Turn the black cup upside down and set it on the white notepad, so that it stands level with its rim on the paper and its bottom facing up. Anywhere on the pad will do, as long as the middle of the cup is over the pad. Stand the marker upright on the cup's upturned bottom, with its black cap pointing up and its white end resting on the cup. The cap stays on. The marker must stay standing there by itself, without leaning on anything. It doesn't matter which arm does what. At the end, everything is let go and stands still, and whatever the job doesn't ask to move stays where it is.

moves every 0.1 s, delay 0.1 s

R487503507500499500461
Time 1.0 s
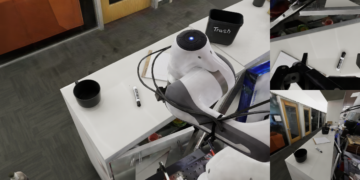C552 R538669374504597523406512468084e606602262

R474505513500498500460
R463507518499497500464
R455508521498497500474
R450508522497497501484
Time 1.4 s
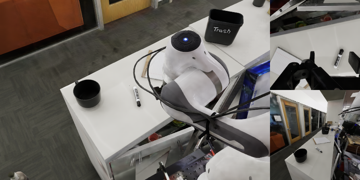C552 R533670377504597525407512466056e603598265

R448508523497497501493
R460506518497498501500
R460506518497497501500
R458505520498497501500
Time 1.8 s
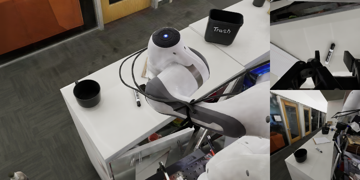C552 R521673382502597524408511462044e596590276

R454505522498496501500
R463504518499497501500
R462505520498497501500
R461505523499497501500
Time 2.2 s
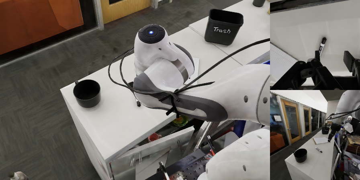C552 R510675387499597522410509457044e590584286

R456505525499496501500
R466504522499497500500
R465505524499496499500
R463506526500495500500
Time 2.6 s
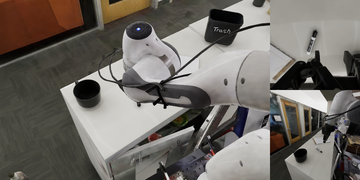C552 R499678391496598521412507453044e583582296

R457506528500494500500
R466505523500496500500
R465506524500495500500
R462506526500495500500
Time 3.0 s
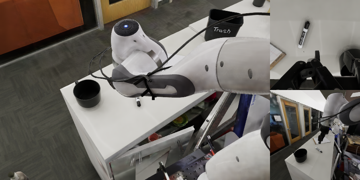C552 R489680396494598520414505449044e577580306

R457506528500494500500
R466505524500495500500
R464506525499495500500
R462507526500494500500
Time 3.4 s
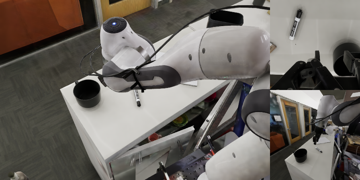C552 R479682401493598519417504444044e571581316

R457507528500493501500
R465506523500495501500
R463507524499495501500
R461508526500494500500
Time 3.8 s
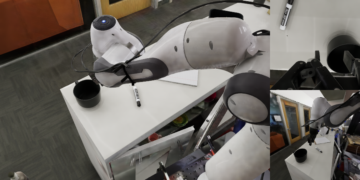C552 R470685406491598517420503441044e565583326

R456508528500493500500
R464506522500494500500
R462508522499494500500
R461509522499494500500
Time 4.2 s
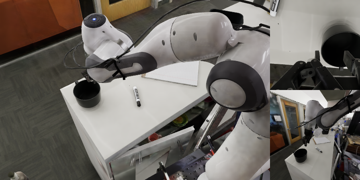C552 R460688412489598517422502437044e559587336

R457509524499493500500
R466507520499494499500
R465509521499495498500
R463510522499495498500
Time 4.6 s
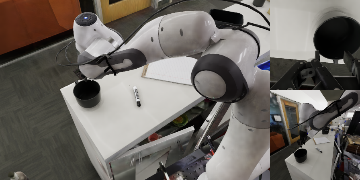C552 R449691417486598515426500433044e553592344

R461511523500495499500
R467509521500495499500
R472511520500496498500
R478511518500497498500
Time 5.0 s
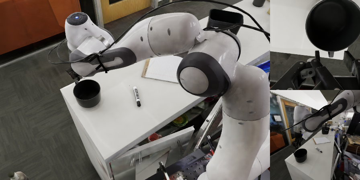C552 R440695422485598514428499430044e547599351

R481510517500498498500
R483509515501498498500
R486507513501498497500
R489505512501498497500
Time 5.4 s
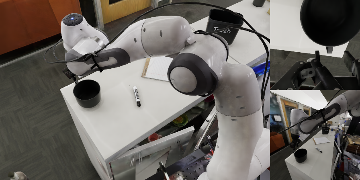C552 R434699425484598512429498430044e543604356

R491503511501498497500
R492502511502498498500
R493502510502498498500
R493502510502498498500
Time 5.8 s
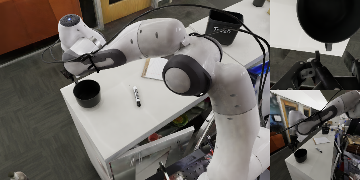C552 R431701426484598512430497429044e541608358

R495501508502498498500
R497499508501498497500
R499498507501499497500
R500497506502499497500
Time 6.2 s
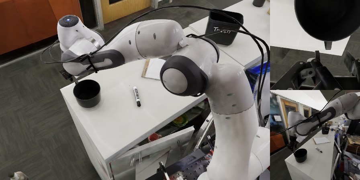C552 R430702427484598512430497429044e539610358

R501497505502499498500
R501497505502499497500
R501498504
R500498503
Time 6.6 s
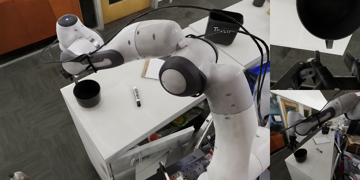C552 R430701428486598513430499428044e539610358

hold
hold
hold
hold
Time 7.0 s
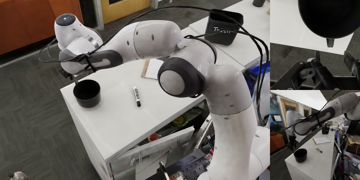C552 R429701429487598513431500428044e538611358

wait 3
R500511498500499501500
R499520497
R499526496
R498528496500498501500
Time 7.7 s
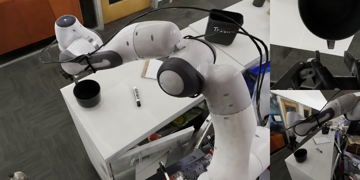C552 R430703428487598513431500428044e537612359

R498523497
R497518498
R497513499
R497511500
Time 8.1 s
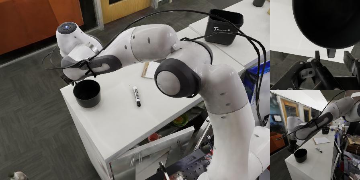C552 R429711428488599512432500427044e536614360

R498510500
R498510501
R497510501
R497509501
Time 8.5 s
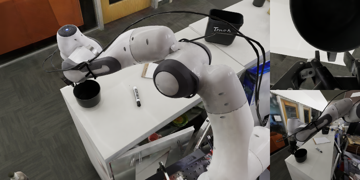C552 R429713428488599512432500426044e536615361

R497506500
R498503500
R498501500
R498500501
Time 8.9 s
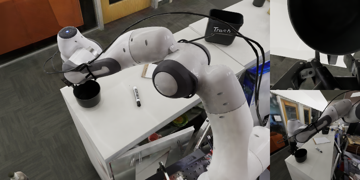C552 R429715428488599512432500426044e535616361

R498500501
hold
hold
R501501498
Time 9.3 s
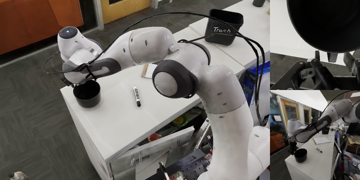C552 R428715428486598512432500426044e535616361

R502501498
R502499499
R502498499
R501498499
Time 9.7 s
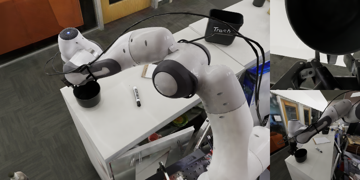C552 R428716428486598512433500426044e535616361

R501498499
R501498499500500500460
R501498499500500500460
R501498499500500500460
R501498499500500500468
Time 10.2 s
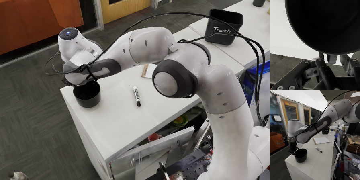C552 R428716428486598513432500426026e535616361

R501499499500500500478
R501500500500500500487
R501500500500500500487
R501500500500500500487
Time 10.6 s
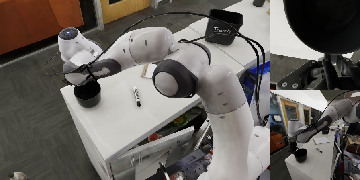C552 R428715428486598513432500426013e535615361

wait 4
R500494501
R500489501
R511480507503505503490
R522472513506511506490
R533470518508515508490
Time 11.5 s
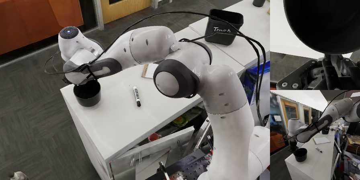C552 R429713429484598515431500428013e537613360

R542471519509516508490
R541477514508514506490
R542480511509514506490
R542482510510515506490
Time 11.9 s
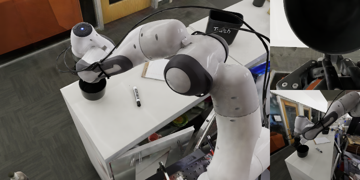C552 R439705436480594527420500440013e543605356

R537484508509514506490
R539485509509514505490
R539484509510515505490
R534485508510513505490
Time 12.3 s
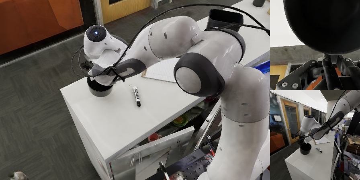C552 R451701442479590539412500453013e549598350

R535485508511514505490
R537485509511514505490
R532486507510513504490
R534486508511513504490
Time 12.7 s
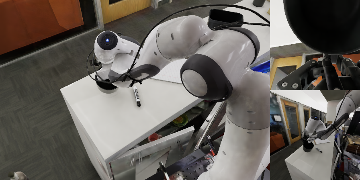C552 R463698446482583552405500467013e552593345

R535485509512514503490
R530486508511513503490
R531485509511513502490
R533484510513514502490
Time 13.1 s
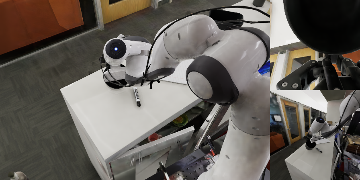C552 R475695449488577563402500482013e555590341

R530485510512513501490
R533484510513515500490
R535483511514516499490
R528484510513513499490
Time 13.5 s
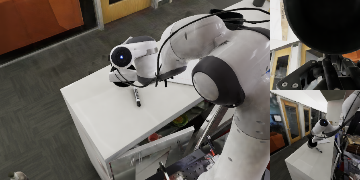C552 R487693452497569572400499496013e557588338

R530483510514514498490
R534483512516516497490
R527484510514513497490
R528484510515514497490
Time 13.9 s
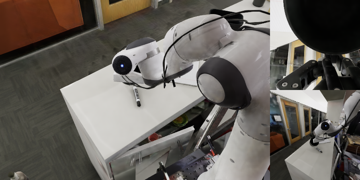C552 R498691455510559580401499512013e559587336

R532483511516515496490
R523484510513512496490
R525484510514513495490
R528484512516515494490
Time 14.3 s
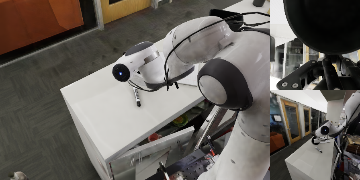C552 R509689457523549584404499527013e559587335

R533484513518518492490
R533487514518519491490
R530491516518519489490
R528494517517520488490
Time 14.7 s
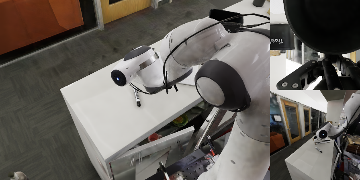C552 R523685459542534584411499545013e557588336

R525496519517520487490
R522497520516521487490
R519500521515522486490
R517503521515523485490
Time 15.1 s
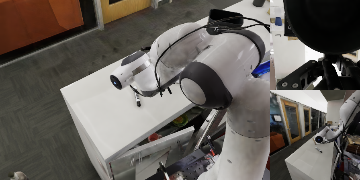C552 R535684461561516578422499562013e549593340

R513507520514522485490
R508510519512521485490
R500510516509516488490
R496511514507514489490
